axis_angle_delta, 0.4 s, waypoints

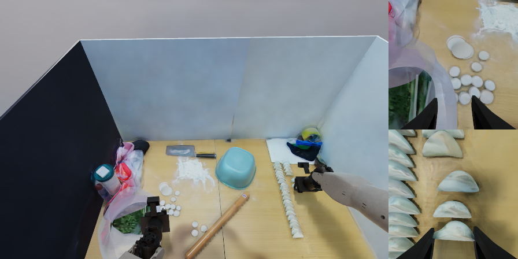R 597 -460 31, 25 1 -97, 0 -100 -1, 42. L 450 211 125, 76 7 -64, 8 -100 0, 35. Base. Camera 157 61 927, 68 0 -73, 0 -100 0

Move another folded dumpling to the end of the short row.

right position: -0.5 -0.3 -1.3; rotation: -0.75 0.46 0.48 1.1; gripper: 4.0
left position: 0.0 0.0 0.0; rotation: 0.30 0.87 -0.41 0.1; gripper: 3.6
base: 0.0 0.0 0.0
